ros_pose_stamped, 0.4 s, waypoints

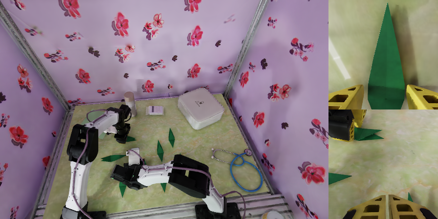R 261 75 60, 81 5 -59, 7 -100 1, 0. L 419 157 12, 0 -1 -100, 98 -20 1, 42. Camera -104 -51 902, 64 -4 -77, -6 -100 0
right_pose: {position: {x: 0.2608, y: 0.0748, z: 0.0596}, orientation: {x: -0.890, y: -0.036, z: -0.455, w: 0.011}}
right_gripper: {position: 0.0000}
left_pose: {position: {x: 0.4190, y: 0.1572, z: 0.0123}, orientation: {x: 0.775, y: 0.632, z: -0.003, w: 0.007}}
left_gripper: {position: 0.0421}

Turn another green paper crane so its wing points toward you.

right_gripper: {position: 0.0002}
left_gripper: {position: 0.0314}
